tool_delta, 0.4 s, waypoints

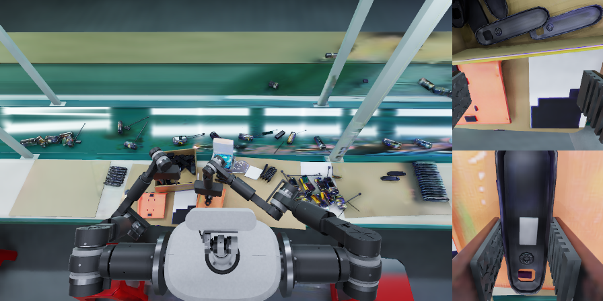R -113 1294 554, -5 100 0, 99 5 -14, 27. L -320 1202 602, 1 100 0, 100 -1 -1, 70. Camera 1343, -1 83 55, 100 1 0

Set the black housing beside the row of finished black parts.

R532549458499499500493 L500500500500500500501
